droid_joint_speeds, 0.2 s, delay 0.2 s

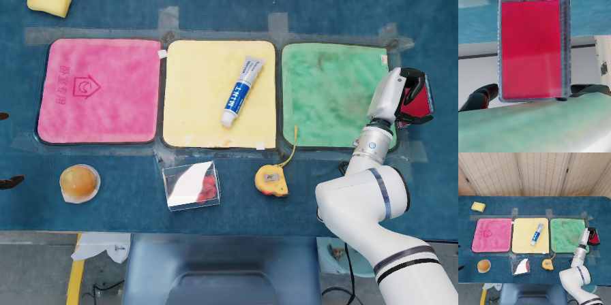R joints 82 -117 -45 -64 38 88 -79, 470 -414 152, 17 -89 -43, 98 12 13, 85, tips -13 76 143, -19 147 150, -26 80 94, -40 82 78, -56 83 70. L joints -4 -64 -5 -103 85 86 8, 334 372 225, 48 -51 -71, 85 7 52, 101, tips 17 70 144, 29 160 145, 28 79 83, 42 83 73, 66 78 80. Camera 149 1 871, 27 -2 -96, -1 -100 1

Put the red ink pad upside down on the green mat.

[-0.56, -0.21, -0.12, 1.02, -0.39, -0.46, -0.55, 0.33, 0.000, 0.000, 0.000, 0.000, 0.000, 0.000, 0.000, 0.000, 0.000, 0.000, 0.000, 0.000, 0.000, 0.000, 0.000, 0.00, 0.00, 0.00, 0.00, 0.00, 0.00, 0.00, 0.00, 0.000, 0.000, 0.000, 0.000, 0.000, 0.000, 0.000, 0.000, 0.000, 0.000, 0.000, 0.000, 0.000, 0.000, 0.000]
